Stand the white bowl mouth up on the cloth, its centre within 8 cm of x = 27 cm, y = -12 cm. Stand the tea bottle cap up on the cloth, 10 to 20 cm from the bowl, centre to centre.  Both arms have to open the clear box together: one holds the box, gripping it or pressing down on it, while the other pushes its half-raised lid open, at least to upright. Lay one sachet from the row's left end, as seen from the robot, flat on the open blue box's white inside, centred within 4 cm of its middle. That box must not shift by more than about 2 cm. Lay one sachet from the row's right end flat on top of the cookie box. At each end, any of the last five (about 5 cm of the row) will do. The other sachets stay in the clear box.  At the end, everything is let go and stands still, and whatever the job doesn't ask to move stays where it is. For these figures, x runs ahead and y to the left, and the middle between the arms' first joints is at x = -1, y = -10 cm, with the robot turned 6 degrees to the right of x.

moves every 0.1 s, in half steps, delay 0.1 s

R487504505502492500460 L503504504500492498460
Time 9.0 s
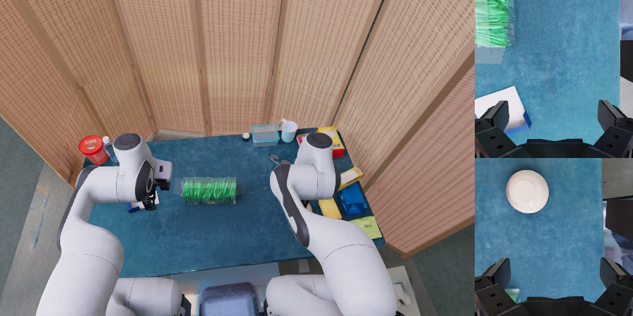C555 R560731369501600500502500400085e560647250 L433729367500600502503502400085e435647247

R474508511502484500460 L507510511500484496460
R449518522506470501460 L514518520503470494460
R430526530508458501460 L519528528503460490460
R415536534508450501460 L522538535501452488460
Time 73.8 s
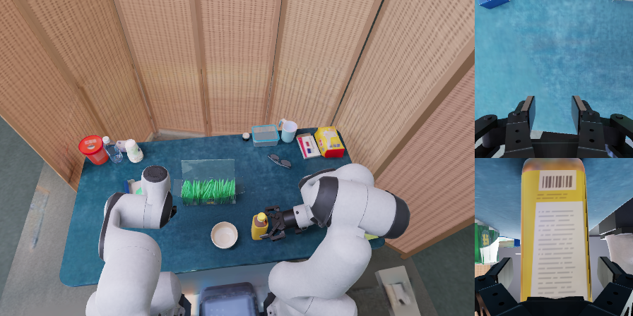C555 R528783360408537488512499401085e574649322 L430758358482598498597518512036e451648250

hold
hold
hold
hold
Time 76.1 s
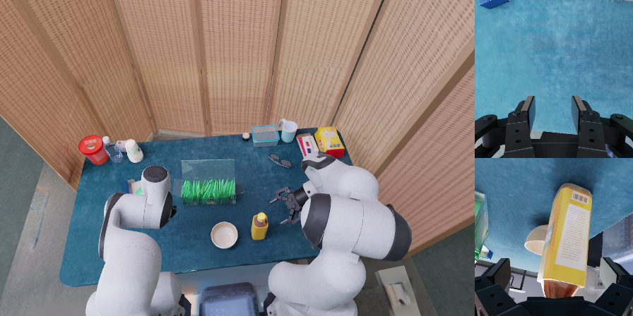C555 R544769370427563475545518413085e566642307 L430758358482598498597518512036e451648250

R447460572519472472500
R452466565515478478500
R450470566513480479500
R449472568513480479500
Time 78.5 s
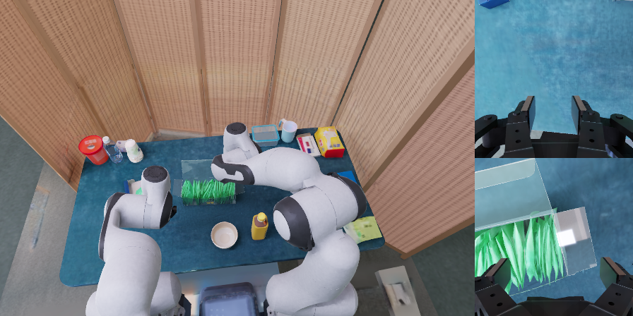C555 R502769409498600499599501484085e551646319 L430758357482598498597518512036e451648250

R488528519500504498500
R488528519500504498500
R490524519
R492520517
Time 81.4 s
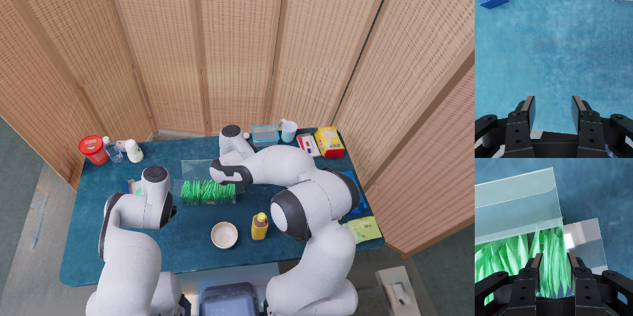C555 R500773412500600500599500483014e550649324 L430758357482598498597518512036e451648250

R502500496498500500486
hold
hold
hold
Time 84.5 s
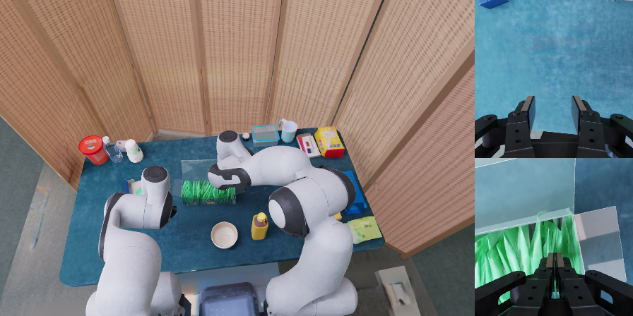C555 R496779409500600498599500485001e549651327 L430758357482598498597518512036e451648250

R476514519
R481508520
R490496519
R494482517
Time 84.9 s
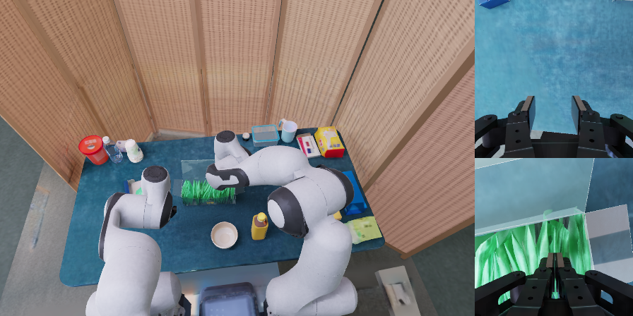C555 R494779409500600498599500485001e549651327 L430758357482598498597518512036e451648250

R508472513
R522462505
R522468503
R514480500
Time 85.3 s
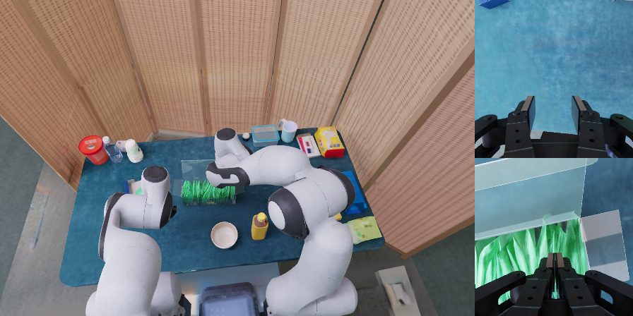C555 R496775411500600500599500483001e549650326 L430758357482598498597518512036e451648250

R506492497
R501502494
R501504494
R500504496
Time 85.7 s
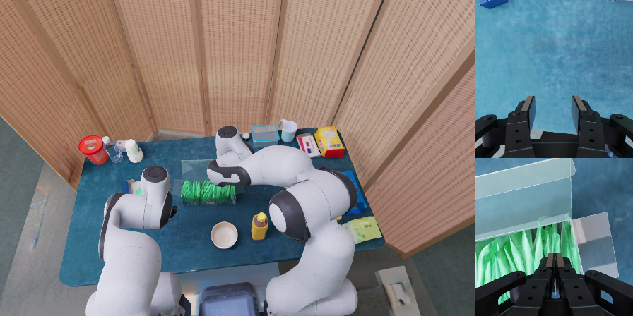C555 R497774411501600500599499483001e549649324 L430758357482598498597518512036e451648250

hold
hold
hold
hold
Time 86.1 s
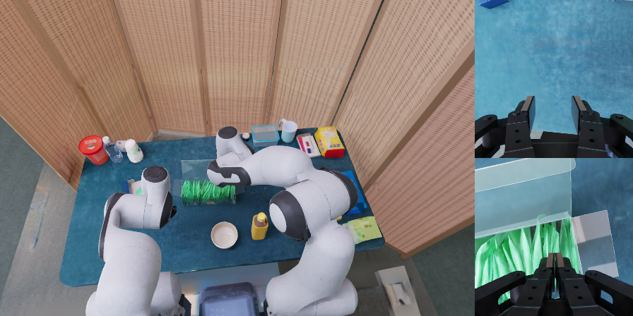C555 R497774410501600499599499484001e550649324 L430758357482598498597518512036e451648250

R501504506500500502514
R503510512500498502511
R504522519500498500509
R503530523
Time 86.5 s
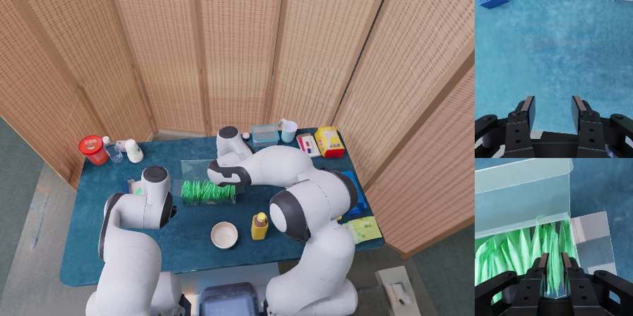C555 R498774410500600499599500485012e550649325 L430758357482598498597518512036e451648250

R501532522502498500500
R499534524
R497534524
R497534522
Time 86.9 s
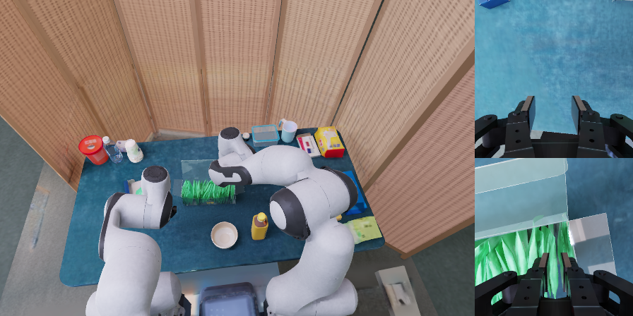C555 R498777411500600498599500485012e550650326 L430758357482598498597518512036e451648250

R497534522
R498534520
R498534520
R496528520
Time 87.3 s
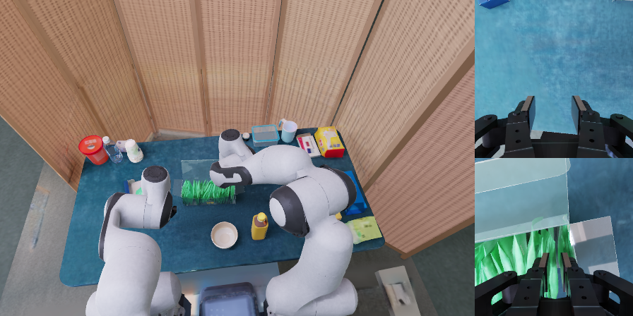C555 R498780411499600498599500485012e550651328 L430758357482598498597518512036e451648250

R496524520
R496520518
R496520518
R496520518
R496520518
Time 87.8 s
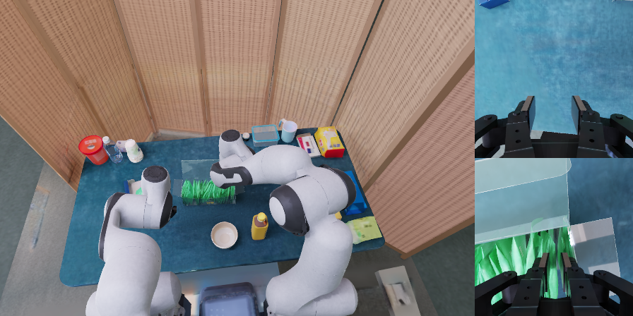C555 R499781411499600499599500486012e550652329 L430758357482598498597518512036e451648250

R494520515
R494518513
R495516509
R497514506
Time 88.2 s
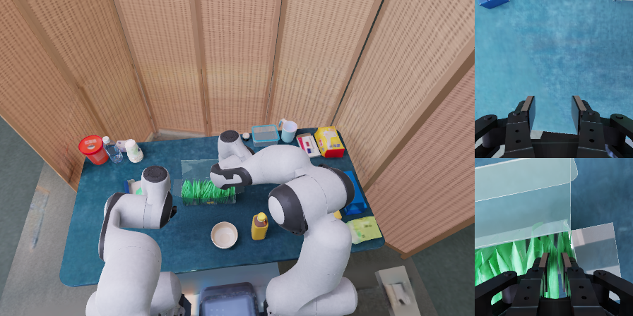C555 R498781413501600500599499486012e550652329 L430758357482598498597518512036e451648250

R498514504
R498514504
R498514504
R498512504
R498512502
R498512502
R498512502
R498512502
R498512502
R498512502
R498512502
R498512502498500502488
R498512502498500502488
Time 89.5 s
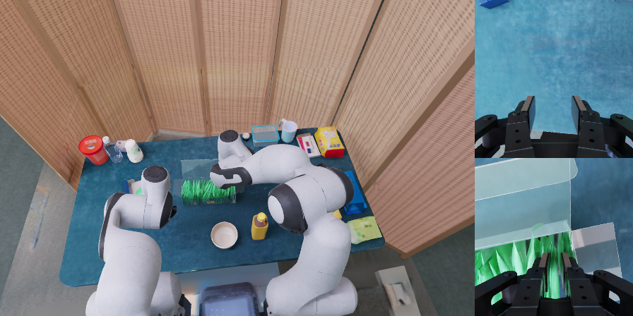C555 R498781413501600501599499486009e549653330 L430758357482598498597518512036e451648250

R498512500498500502491
R496514498498500502495
R496512498
R494512497
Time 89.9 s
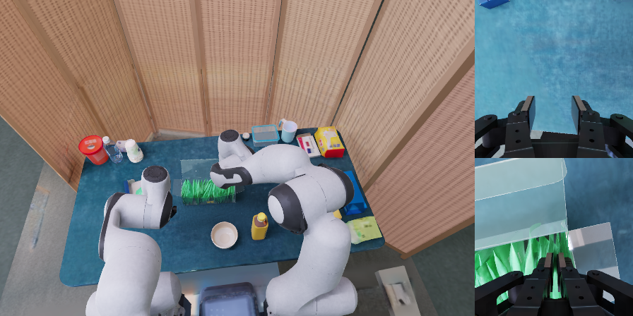C555 R499781414501600501599499486004e550652330 L430758357482598498597518512036e451648250

R494512497
R494512497
R494512497
R494512497
R494512497
R494512497
R494512497
R494512497
R495506495
R495498491
R495484487
R494470481
R494454481
R494438479
R498424480
R503412478
R505408476
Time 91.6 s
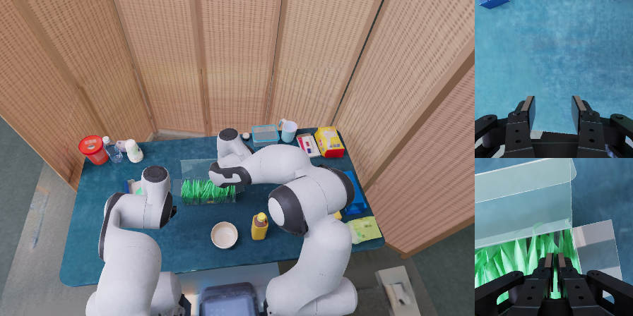C555 R497778413500600502599500485004e549651328 L430758357482598498597518512036e451648250

R505408476
R505410476
R505414476
R505416474
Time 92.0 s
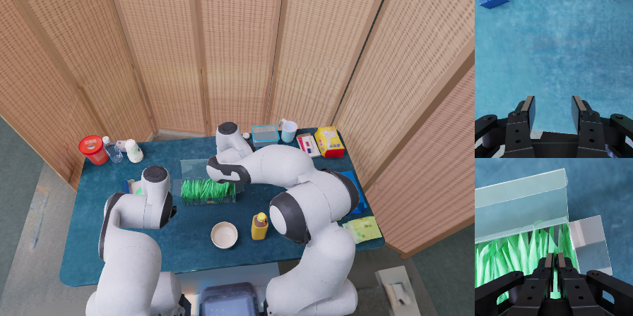C555 R497767413501600502599500485004e549648322 L430758357482598498597518512036e451648250

R505416474494498501497
R505432474494498501497
R503450476494496501497
R503464476494496501497
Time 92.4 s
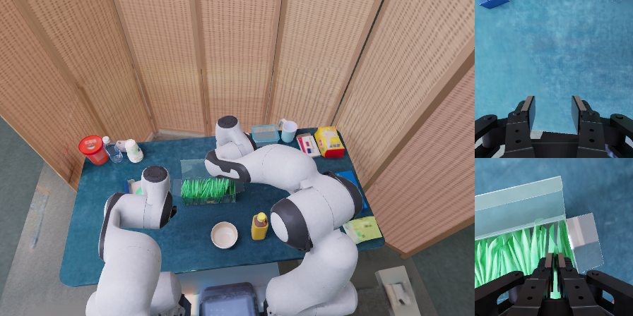C555 R497760413501600502599499484003e550646318 L430758357482598498597518512036e451648250

R503474476494496501497
R503476476494496501497
R503476476494496501497
R502476480
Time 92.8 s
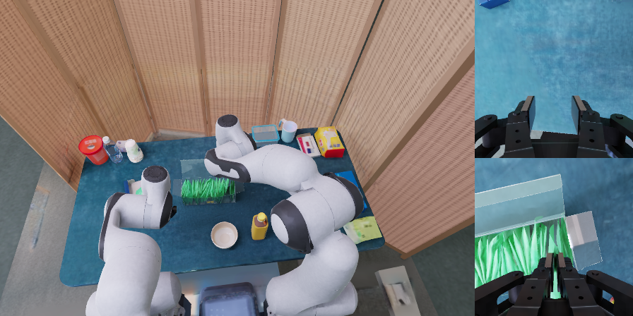C555 R497759412501600500599500485003e550646317 L430758357482598498597518512036e451648250

R504480486
R503488492
R503498494
R502504496
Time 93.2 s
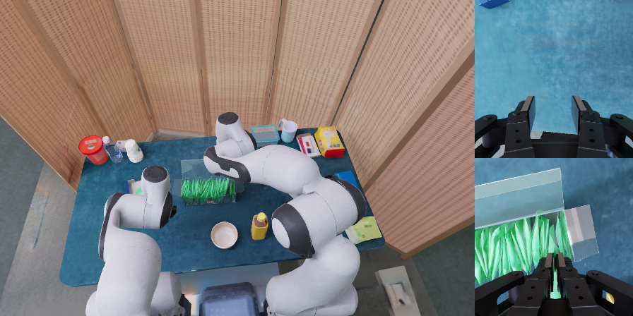C555 R497756410500600500599500486003e550645315 L430758357482598498597518512036e451648250

R502508498
R502508498
R500506500
R498504502
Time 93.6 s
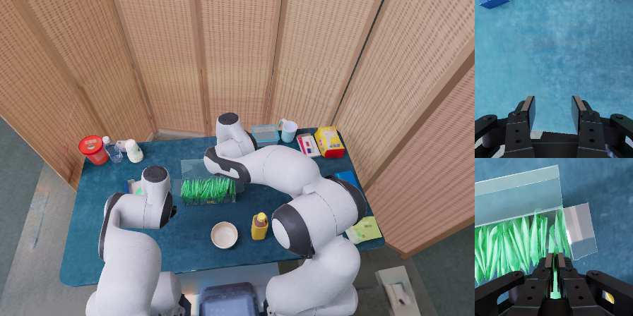C555 R498757410501600499599499486003e550645314 L430758357482598498597518512036e451648250

R498502504
R498500504
R498500504
R498500504
R520492498501500494497
R543482493500498486497
R572474489499496476497
R597466483500496468497
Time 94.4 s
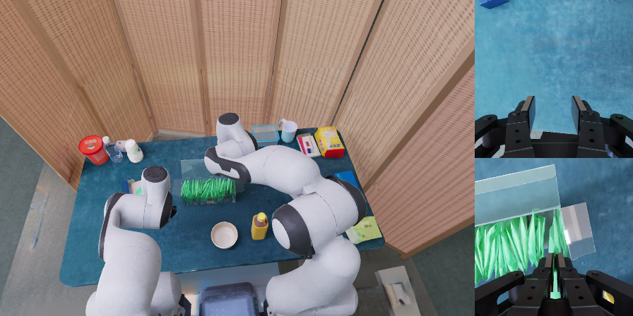C555 R500756409502600499599497487003e550644314 L430758357482598498597518512036e451648250

R607462481500494464497
R589468482500496470497
R590472485500496470497
R596478485500496470497
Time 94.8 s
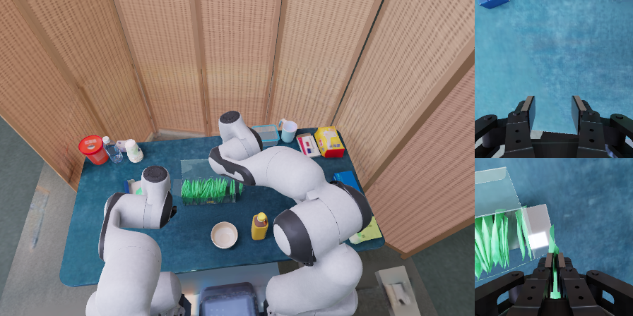C555 R513752408517599498598483489003e551643310 L430758357482598498597518512036e451648250

R608480489498496468497
R592482489499496474497
R595484493499496474497
R599486494499496474497
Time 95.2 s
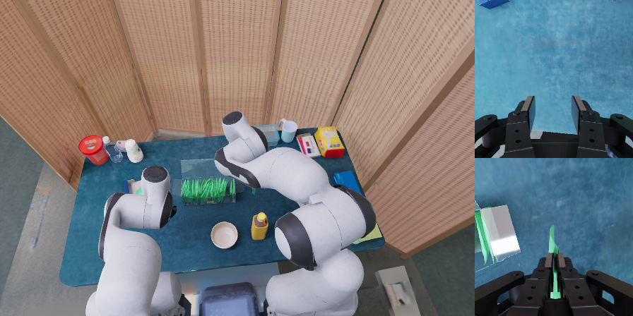C555 R525750407528596498596472491003e551642307 L430758357482598498597518512036e451648250

R609486495497496471497
R591488495499496476497
R593490499499496476497
R597492500499496476497
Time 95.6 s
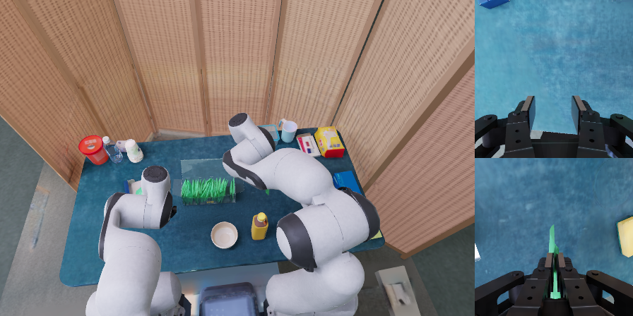C555 R536750407536593498593464492003e552642306 L430758357482598498597518512036e451648250

R607494501499496474497
R589494501499498478497
R590496503499498478497
R594498505499496478497
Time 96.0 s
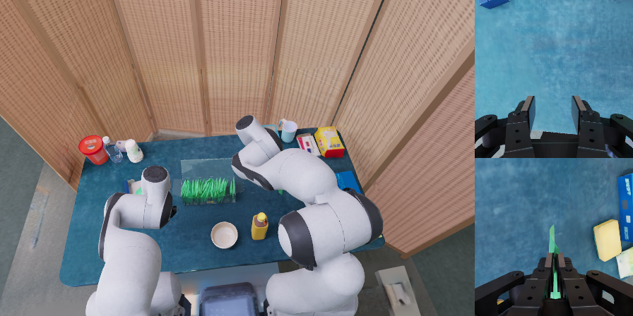C555 R550751408545589498589455494003e554642306 L430758357482598498597518512036e451648250

R602500508499496476497
R586500506498496480497
R586506508498496480497
R589510513499496478497
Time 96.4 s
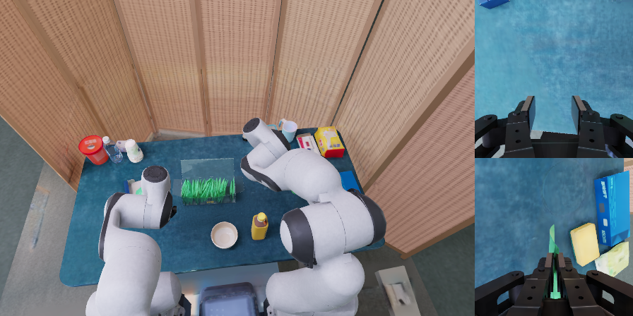C555 R563752408553585497585447495003e555642307 L430758357482598498597518512036e451648250

R597514518499496478497
R580514518500498482497
R582518518500498480497
R586520520501496478497
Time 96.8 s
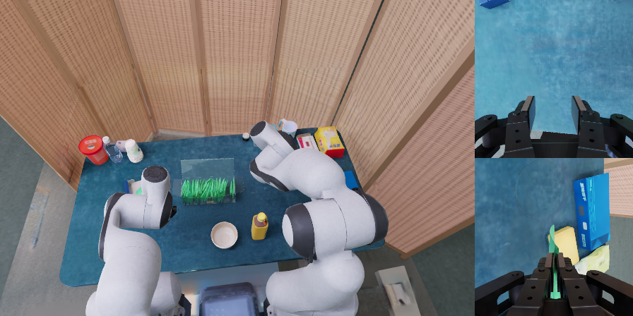C555 R575753409560580497580440498003e557642309 L430758357482598498597518512036e451648250

R594524523503496476497
R578522521504498480497
R578524521504500480497
R582526522505498476497
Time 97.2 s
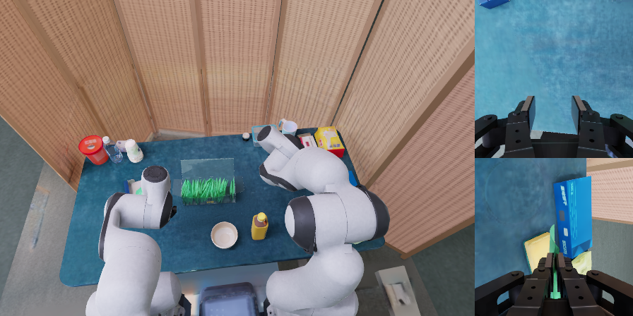C555 R587757410567574497574433501003e559644313 L430758357482598498597518512036e451648250

R590528523505498474497
R574526523505500478497
R576530523505500478497
R579532528505498474497
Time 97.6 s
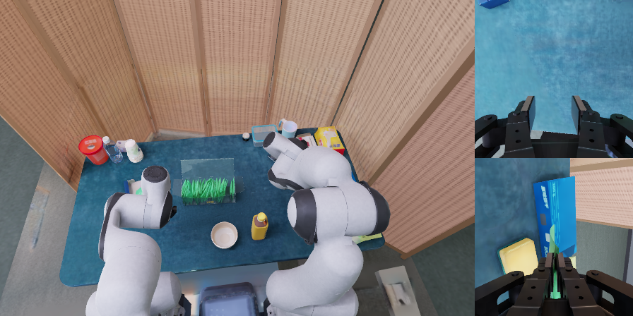C555 R598761410574567497567426503003e561646318 L430758357482598498597518512036e451648250

R589534531506496470497
R575530531507498477497
R577532531505498474497
R580532536505498472497
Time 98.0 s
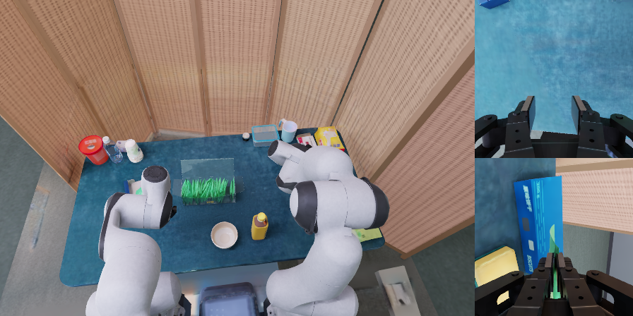C555 R609766411581559499559419506003e564649324 L430758357482598498597518512036e451648250

R590534537506498468497
R577528533505500472497
R573534533505500472497
R565532532507500475497
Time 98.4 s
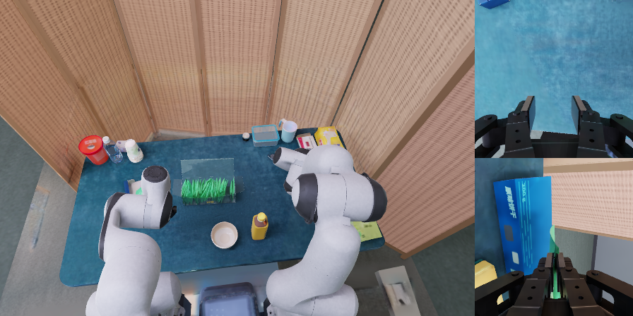C555 R619771413586551500551414507003e566652330 L430758357482598498597518512036e451648250

R560530533507498475497
R557526531507500477497
R545516530506500481497
R533514530508500485497
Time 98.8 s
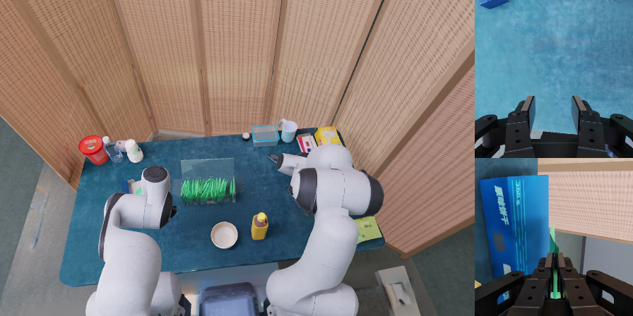C555 R626777413589545500545411509003e568657336 L430758357482598498597518512036e451648250

R525512529508500487497
R521510529510500487497
R521508527509500489497
R521510525507500489497
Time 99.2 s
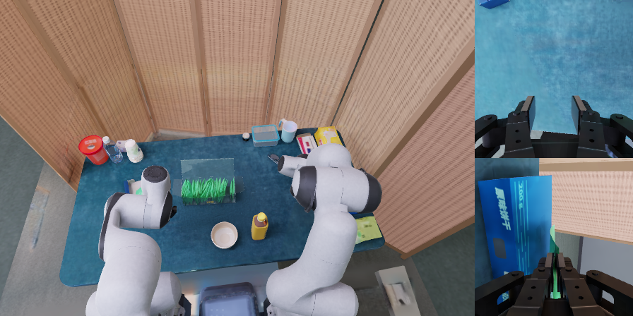C555 R628780414590543500543410508003e569660339 L430758357482598498597518512036e451648250

R521514525507498491497
R521520523507498491497
R519520522507498491497
R516518520507500493497
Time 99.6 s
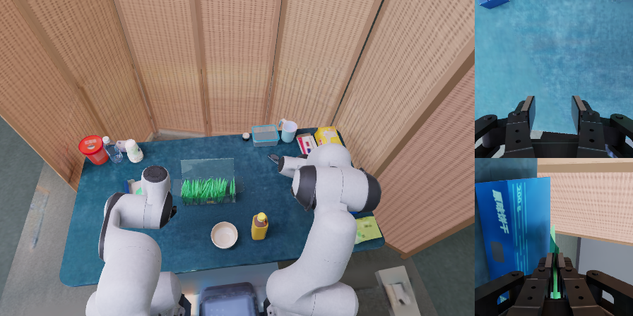C555 R629780415591542501541409508003e569661340 L430758357482598498597518512036e451648250

R514518520507500493497
R514518520507500495497
R514516520507500495497
R514516520507500495497
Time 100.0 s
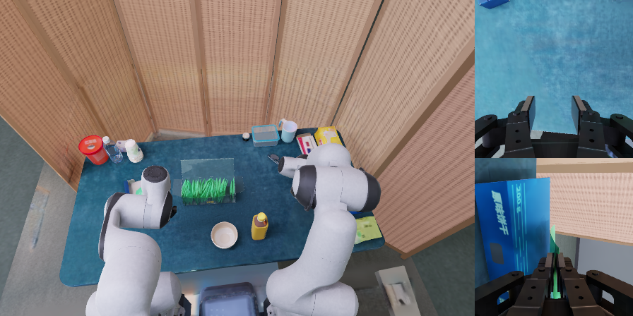C555 R630781415591541501541409508003e569661341 L430758357482598498597518512036e451648250

R510516517505500495497
R506514515
R501512510
R499508508
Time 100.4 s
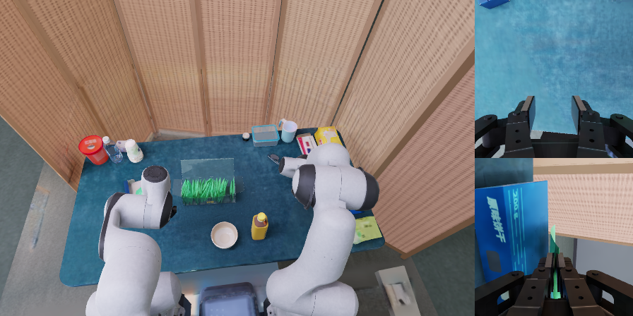C555 R632782416592539501539408507003e569663342 L430758357482598498597518512036e451648250

R495506505
R493502505
R494500503
R494500503
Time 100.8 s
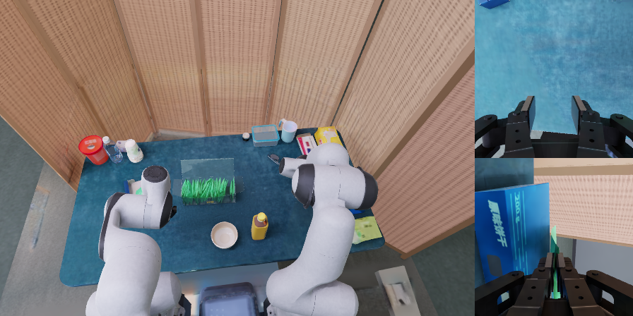C555 R632783417592538501538408506003e569664343 L430758357482598498597518512036e451648250

R494500501
R494498501
R494498501
R496498502
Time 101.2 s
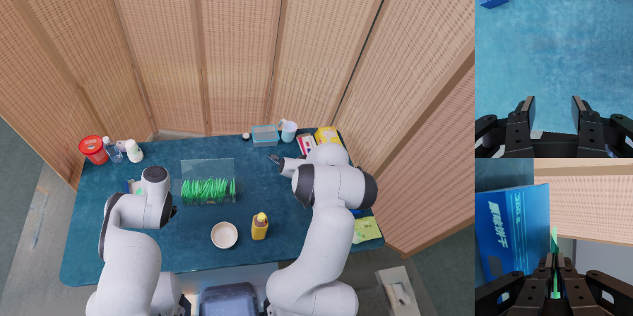C555 R631783417592538501538408506003e569664343 L430758357482598498597518512036e451648250

hold
hold
hold
hold
R500498498500500500521
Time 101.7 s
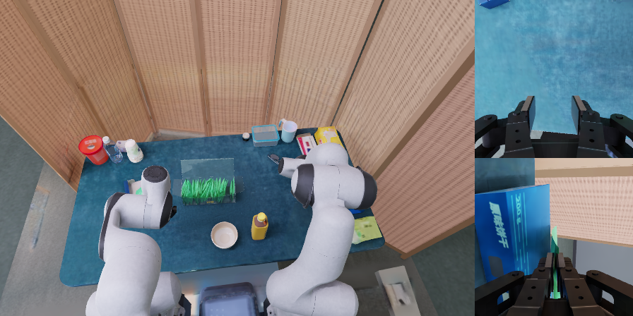C555 R631783417592538502538408506003e569664344 L430758357482598498597518512036e451648250

R500498498500500500521
R500498498500500500519
R507492495500500498510
R511490493
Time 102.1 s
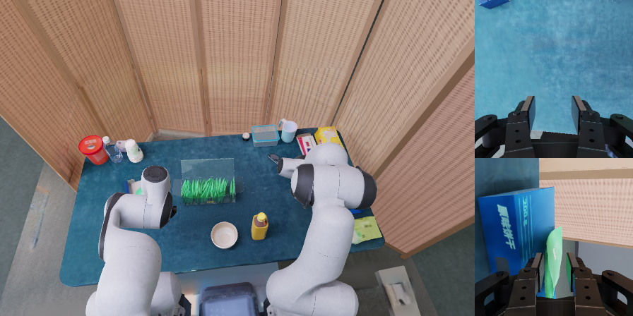C555 R630784418592540503539408505024e569664344 L430758357482598498597518512036e451648250

R511490493
R511490495
R509490495
R506490497
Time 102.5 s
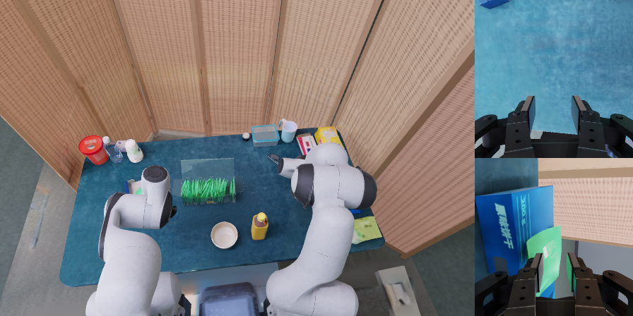C555 R630784418592539502539408505024e569664344 L430758357482598498597518512036e451648250

R502492498
R500492498
R498494498
R498496496
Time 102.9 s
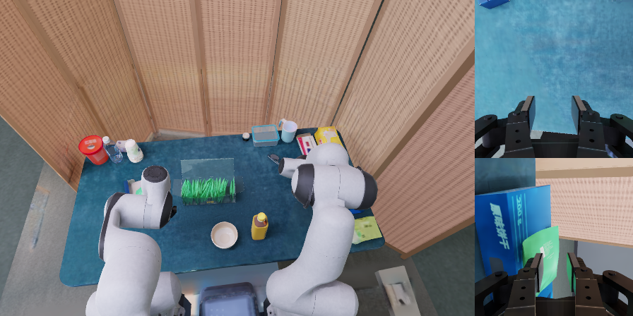C555 R631783418592539502539408505024e569664343 L430758357482598498597518512036e451648250

R498498498
R488494499
R476490499
R456480501499500508500
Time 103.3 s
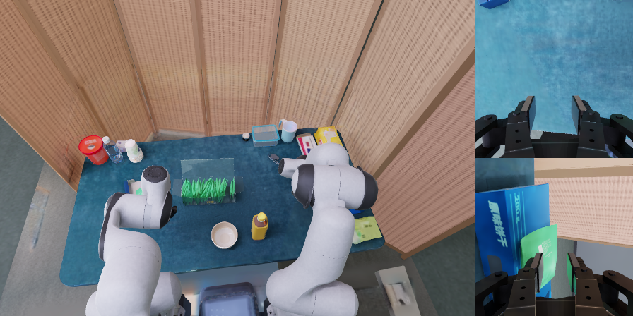C555 R631782417592539503538408505024e569663342 L430758357482598498597518512036e451648250

R438472499498500514500
R446464496496502530500
R462460495495500544500
R491442495493498556500
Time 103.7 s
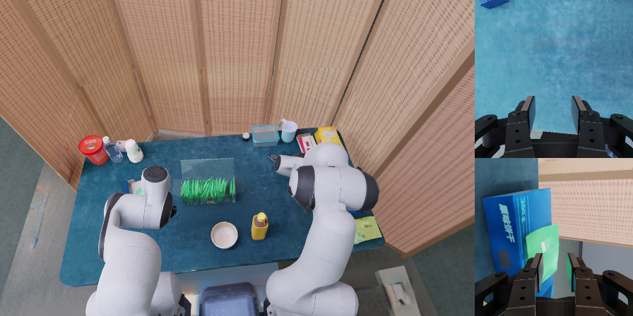C555 R624779418590544503544410505024e568659339 L430758357482598498597518512036e451648250

R517422494493498560500
R527416493495496562500
R527420495495496562500
R514438498497494562500
